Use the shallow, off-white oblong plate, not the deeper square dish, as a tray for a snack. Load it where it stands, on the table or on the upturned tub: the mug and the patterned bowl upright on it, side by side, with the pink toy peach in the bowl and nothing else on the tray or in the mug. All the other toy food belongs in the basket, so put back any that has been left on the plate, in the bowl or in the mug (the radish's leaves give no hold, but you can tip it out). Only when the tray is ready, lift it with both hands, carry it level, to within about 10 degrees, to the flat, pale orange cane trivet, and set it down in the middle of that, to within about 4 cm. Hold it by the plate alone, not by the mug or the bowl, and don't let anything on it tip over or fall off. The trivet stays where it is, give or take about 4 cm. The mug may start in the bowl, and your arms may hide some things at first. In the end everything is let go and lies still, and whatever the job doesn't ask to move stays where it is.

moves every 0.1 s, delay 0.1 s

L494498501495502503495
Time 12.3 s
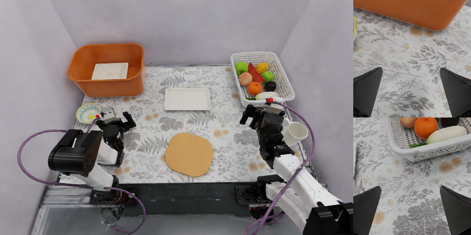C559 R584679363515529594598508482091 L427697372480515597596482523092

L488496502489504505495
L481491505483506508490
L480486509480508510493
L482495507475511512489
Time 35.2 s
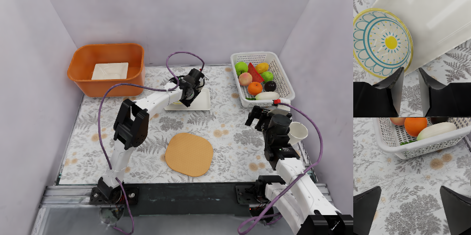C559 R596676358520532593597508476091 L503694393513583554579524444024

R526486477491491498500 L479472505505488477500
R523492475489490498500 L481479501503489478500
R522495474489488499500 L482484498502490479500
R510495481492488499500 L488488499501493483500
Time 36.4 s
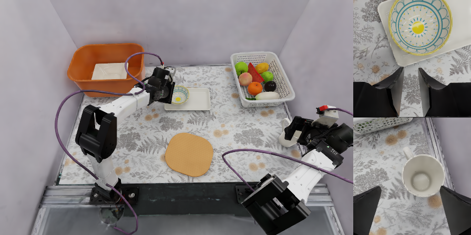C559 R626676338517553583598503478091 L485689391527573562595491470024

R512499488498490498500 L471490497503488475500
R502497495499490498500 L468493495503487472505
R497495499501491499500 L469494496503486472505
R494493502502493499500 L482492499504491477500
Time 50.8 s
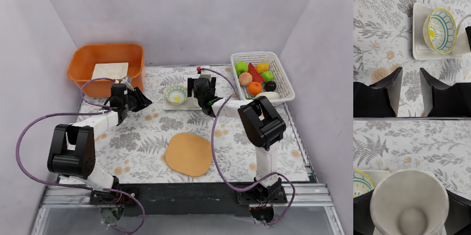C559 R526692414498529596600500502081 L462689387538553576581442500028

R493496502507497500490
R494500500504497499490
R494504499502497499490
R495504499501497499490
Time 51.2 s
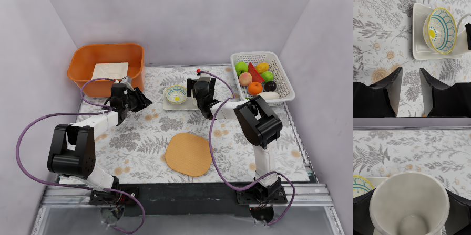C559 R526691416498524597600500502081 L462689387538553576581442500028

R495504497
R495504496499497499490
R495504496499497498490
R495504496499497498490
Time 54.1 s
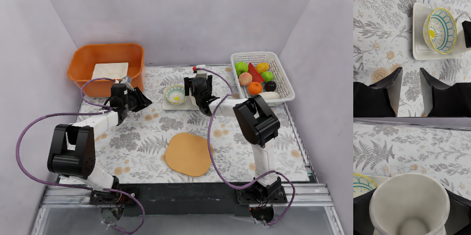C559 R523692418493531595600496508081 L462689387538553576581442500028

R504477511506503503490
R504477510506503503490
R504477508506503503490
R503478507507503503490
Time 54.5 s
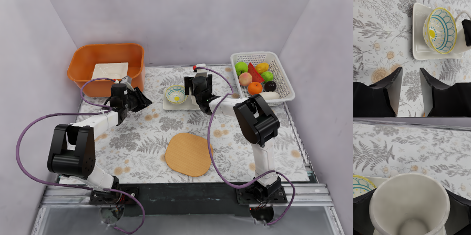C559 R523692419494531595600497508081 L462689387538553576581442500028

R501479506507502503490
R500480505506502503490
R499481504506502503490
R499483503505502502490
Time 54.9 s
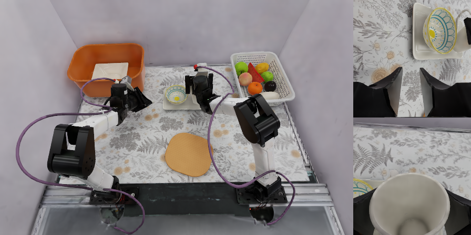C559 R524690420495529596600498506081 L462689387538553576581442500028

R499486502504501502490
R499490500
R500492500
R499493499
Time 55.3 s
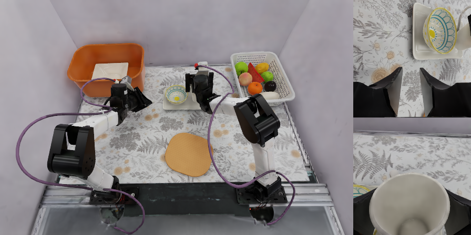C559 R524689421496526596600498505081 L462689387538553576581442500028

R500494499
R499495499
R500495499
R500495499
R500497499
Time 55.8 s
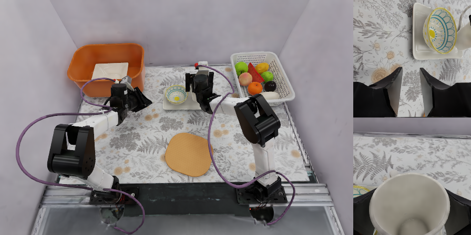C559 R524687421495525597600499505081 L462689387538553576581442500028

hold
R500504499
R500505499
R500505499
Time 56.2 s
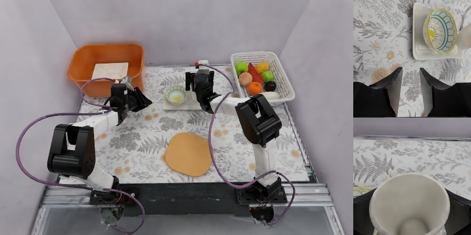C559 R524686421495525597600499505081 L462689387538553576581442500028

R499508503
R498511508
R498518509
R497525510
R498533508
R500539505496499498490
R500534504496499498490
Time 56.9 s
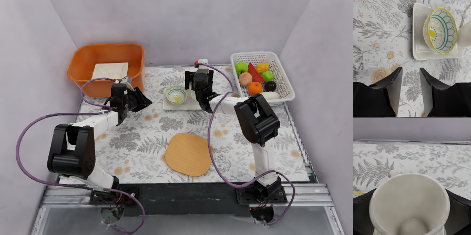C559 R523687422495523597600500505081 L462689387538553576581442500028

R500525503
R499521502
R499520502
R500521498
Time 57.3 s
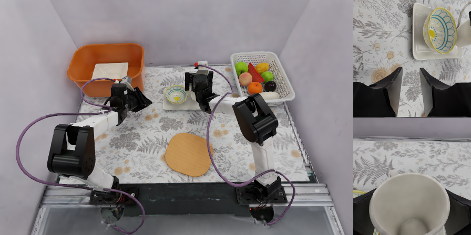C559 R523688423495523597600500505081 L462689387538553576581442500028

R500521495497499499490
R500521490497499498490
R500522484497499498490
R501522481497499498490
R501517481
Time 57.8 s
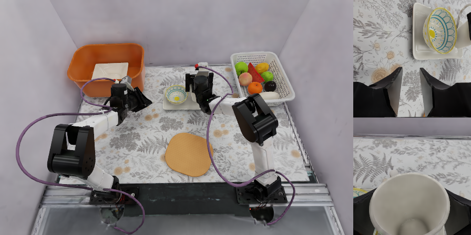C559 R525691420496525597600499505081 L462689387538553576581442500028

R499508483
R498509485
R499509486
R499509486
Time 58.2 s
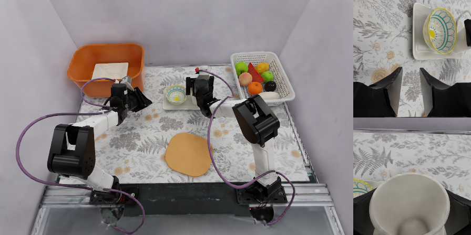C559 R524691418495524597600500505081 L462689387538553576581442500028

R500510485
R500510486
R499509488
R499509490
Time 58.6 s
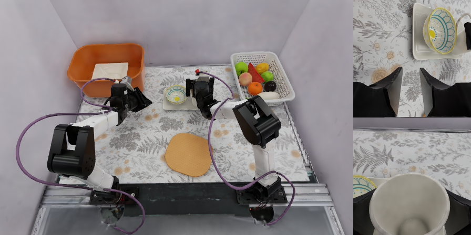C559 R524691416495524597600500505081 L462689387538553576581442500028

R500510491
R500510492
R500510492
R500509493
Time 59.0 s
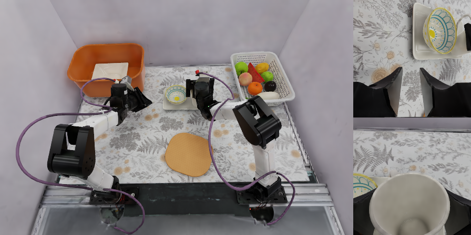C559 R524691415495523597600500505081 L462689387538553576581442500028

R500509495
R500509496497500498490
R500509497497500499490
R501509498497500499490
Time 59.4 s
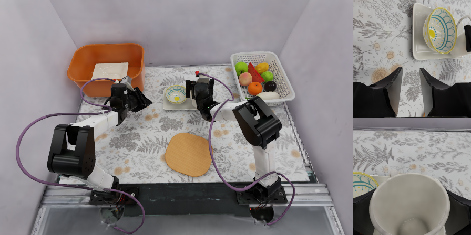C559 R524691414496523597600500505081 L462689387538553576581442500028

R501509498
R501509498497500499490
R500508498
R500508498
R500508498497499498490
R500508498498499498490
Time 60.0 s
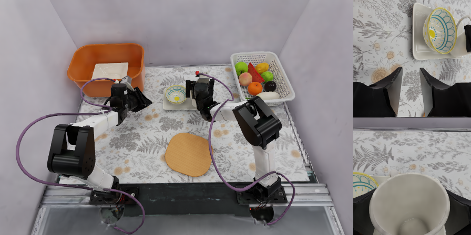C559 R524691414496523597600500504081 L462689387538553576581442500028

R500508498498499498490
R500508498498499498490
R500508498498499498490
R500508498
R500508498
R500507498
R500507498
R501507498
R501507498
R501507498
R501497499
R501488499
R501483501501500499490
R500478503505500499490
R500476507514501501490
R500473510521501502490
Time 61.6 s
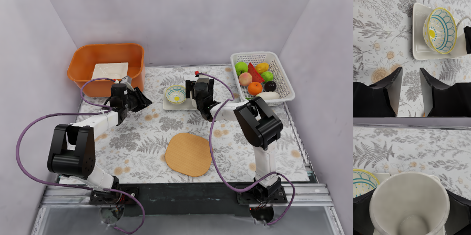C559 R524691413494524597600498506081 L462689387538553576581442500028

R501472513527501503490
R502471517531502504490
R503473518531503505490
R504476515529503505490
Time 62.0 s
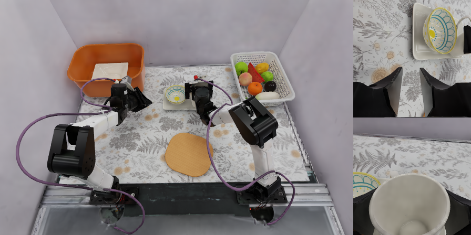C559 R522690415492507599600496508081 L462689387538553576581442500028

R505482511523503505490
R506487508517503504490
R507490506512503503490
R507494506508503503490
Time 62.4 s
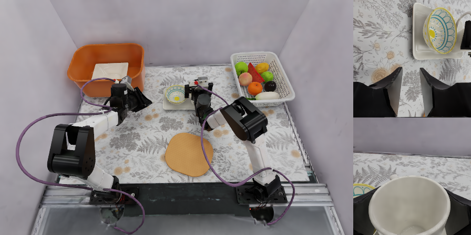C559 R522689416492491599600498508081 L462689387538553576581442500028

R507497506507503502490
R506499506506503502490
R506501506505503502490
R506504506504503501490
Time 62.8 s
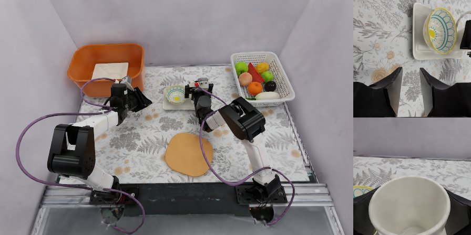C559 R522689416493488599600499507081 L462689387538553576581442500028

R506504506503503501490
R506504506502503500490
R506504506
R506504506
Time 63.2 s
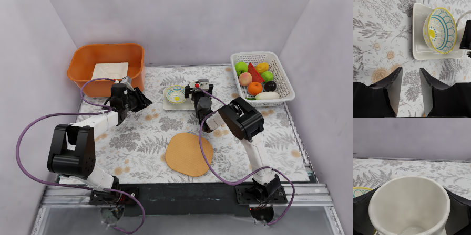C559 R522689416493487599600500507081 L462689387538553576581442500028

R506504506
R506504506
R506504506
R505504505
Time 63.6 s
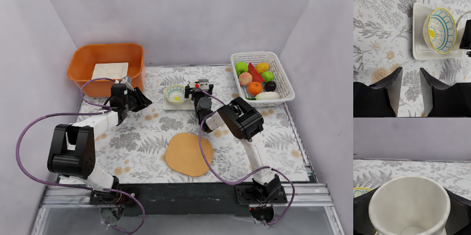C559 R522688417493485599600500507081 L462689387538553576581442500028

R503504503
R503505501
R503505501
R503504501
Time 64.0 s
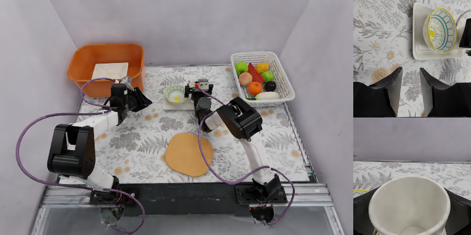C559 R522688417494484599600500506081 L462689387538553576581442500028

R503504501
R501504497498501499506
R500503494
R501503494498501499514
R501503494498501499511
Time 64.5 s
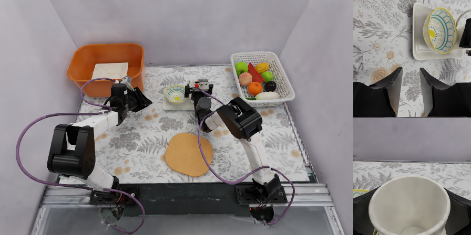C559 R523689417494485599600499506082 L462689387538553576581442500028

R501501495499500500510
R498488496504499503500
R497481497506498505500
R497482497506498504500
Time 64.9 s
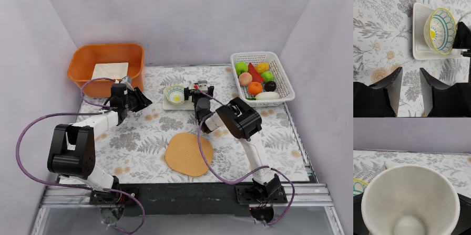C559 R524694416496491599600496504091 L462689387538553576581442500028

R498473494503499504500
R497465492501499504500
R497453487496499503500
R496442484492498503500
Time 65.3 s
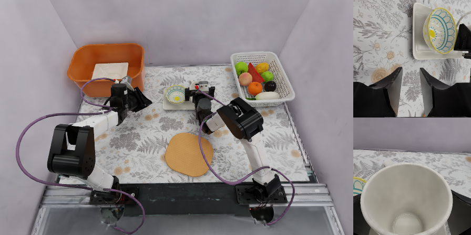C559 R525689414496494600600495504091 L462689387538553576581442500028

R496440481486497504500
R497448478480497503500
R499468479478497502500
R498484481477496500500
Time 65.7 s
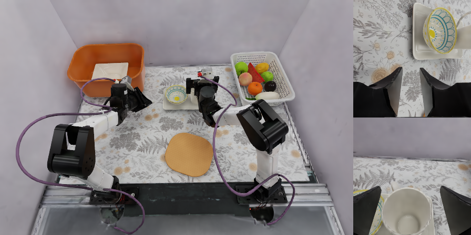C559 R526671409495507600600497505091 L462689387538553576581442500028

R495496488483497500500
R493499492488497501500
R493495496494498503500
R492487498499498504500
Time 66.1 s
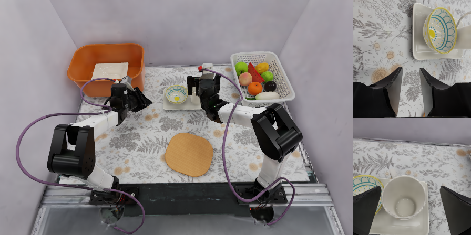C559 R527677405495522597600494507091 L462689387538553576581442500028

R491479501502498506500
R491475502504498507500
R491476502504498506500
R494480501504499505500
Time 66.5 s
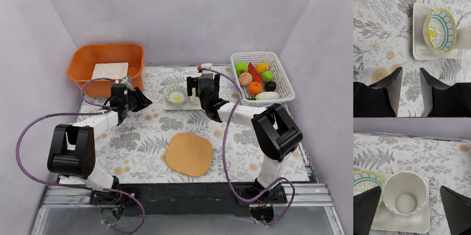C559 R526674406493522597600497508091 L462689387538553576581442500028

R496488500503499503500
R498497499
hold
R500502500
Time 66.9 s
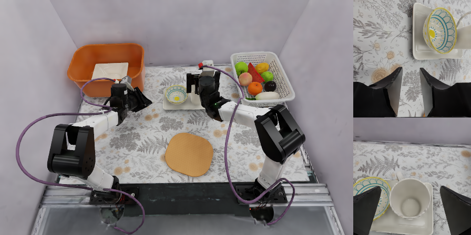C559 R525670406492519598600499508091 L462689387538553576581442500028

R500502500
R500502500
R500502500
R501503500
R501504500
R501504500
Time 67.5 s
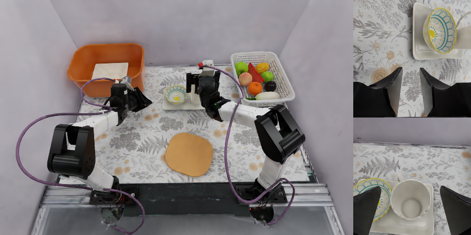C559 R524669406492518598600500509091 L462689387538553576581442500028

R501505499
R502506499
R502506499
R502505499
R501504500
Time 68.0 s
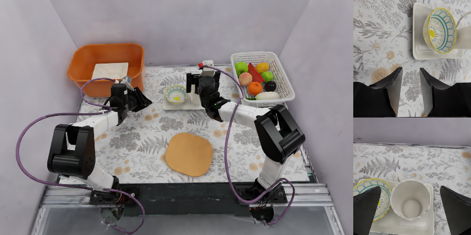C559 R525670406492518598600500509091 L462689387538553576581442500028

R501503500
R501502500
R510502504497500499500
R519502507495499498500
R532503511492498498500
R543501514491497497500
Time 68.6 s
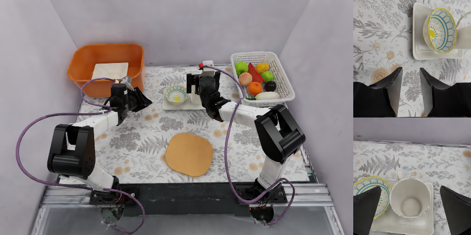C559 R527672407491522597600499510091 L462689387538553576581442500028

R545496514491496498500
R542490513491495498500
R537488513491493498500
R537486514491492498500
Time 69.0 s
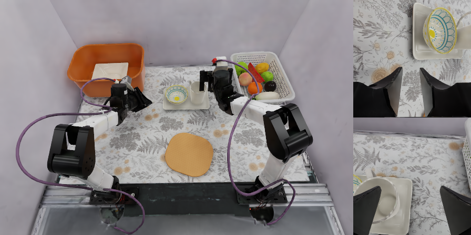C559 R544675412491533594599499510091 L462689387538553576581442500028

R526485510494493499500
R527487509493493498500
R528489509492493498500
R534487512491492498500
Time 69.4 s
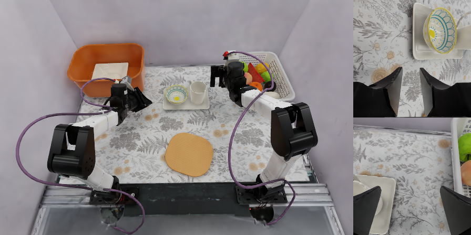C559 R553674415488540591599499513091 L462689387538553576581442500028

R528489511494494498500
R532498510491494497500
R530507509489493497500
R534508512487492497500
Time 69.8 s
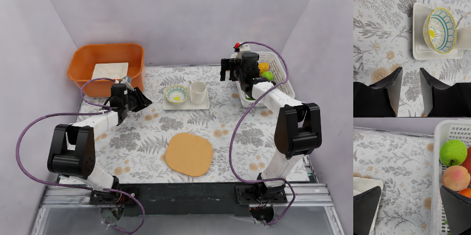C559 R563670419486544589599499516091 L462689387538553576581442500028

R529507509489494498500
R533506509489495498500
R532507508488493498500
R535506511487492498500
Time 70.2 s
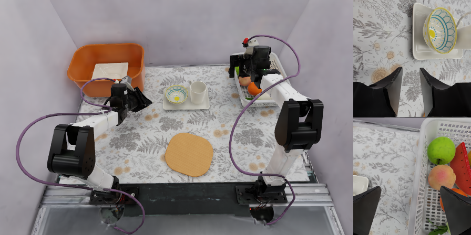C559 R575670423485551585598499518091 L462689387538553576581442500028

R527506507489493498500
R532510504488494498500
R532512503487493498500
R534511507487492498500
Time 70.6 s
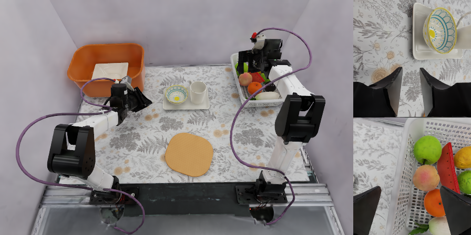C559 R585670427483558580598498522091 L462689387538553576581442500028

R527511504488493499500
R524520498487494499500
R516524494487494499500
R512525496488494500500
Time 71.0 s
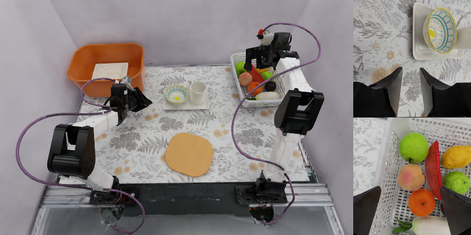C559 R595674431482565574597498525091 L462689387538553576581442500028

R509523496490494500500
R509519496491495500500
R508513496493496500500
R507509496495497501500
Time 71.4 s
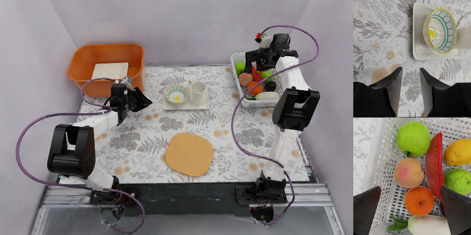C559 R596679431481570569596499528091 L462689387538553576581442500028

R504509496496497501500
R502511496496497501500
R502514496495498501500
R502516496495498501500
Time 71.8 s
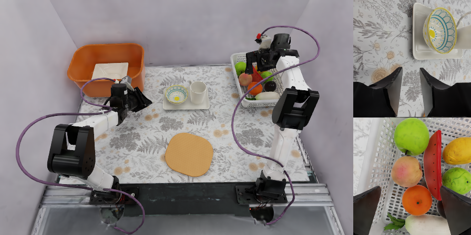C559 R597680431480571567596499529091 L462689387538553576581442500028

R502514496495498501500
R502509497496498501500
R502507497497498501500
R502505497497498501500
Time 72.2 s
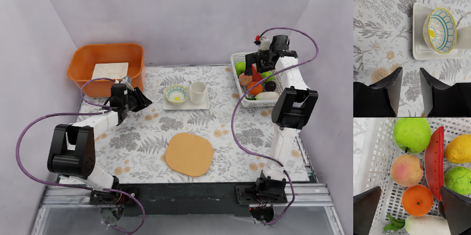C559 R597682430480572566595499530091 L462689387538553576581442500028

R502503497
R502503497
R502503498
R502503498
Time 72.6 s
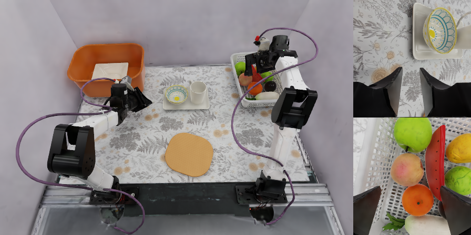C559 R597683430479573565595500531091 L462689387538553576581442500028

R501501499
hold
hold
hold
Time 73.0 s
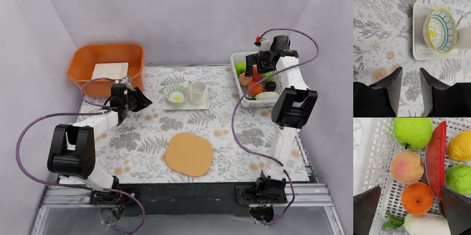C559 R597683430478574564595501531091 L462689387538553576581442500028

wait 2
R497508503501500500494
R494517505501500500494
R492529509501501500492
R492537510
